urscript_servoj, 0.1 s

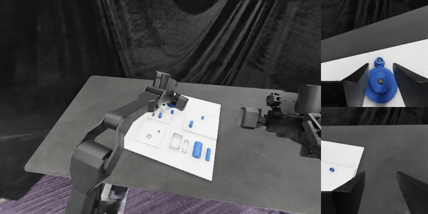R joints -4 87 65 -19 0 0, 437 -276 173, 75 -5 -66, -6 -100 0, 46. L joints -18 142 112 -7 9 7, 620 17 59, 71 -40 -59, -49 -87 0, 35. Camera 131 31 555, 63 7 -77, 10 -99 -1
servoj([-0.0671, 1.5244, 1.1315, -0.3264, -0.0006, -0.0023]) # right
rq_move(118) # right
servoj([-0.3200, 2.4779, 1.9563, -0.1140, 0.1578, 0.1221]) # left
rq_move(151) # left

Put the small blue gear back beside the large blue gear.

rq_move(117) # right
servoj([-0.3218, 2.5009, 1.9835, -0.1126, 0.1550, 0.1203]) # left
